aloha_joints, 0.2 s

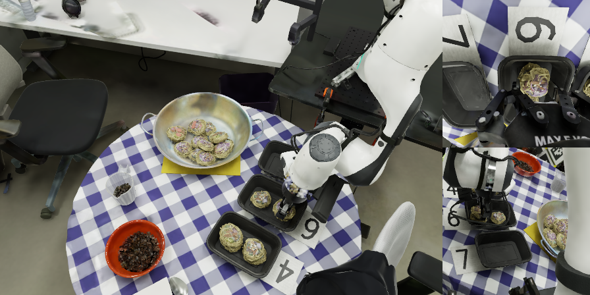R joints 9 52 -15 -115 16 165 78, 549 -109 43, -1 -13 -99, 100 -6 -1, 56. Camera 1042 -60 958, -53 -28 -80, -47 88 0
[0.154, 0.916, -0.267, -2.004, 0.285, 2.882, 1.355, 0.64]

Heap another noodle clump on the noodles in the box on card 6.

[0.134, 0.924, -0.246, -1.993, 0.298, 2.879, 1.356, 0.27]
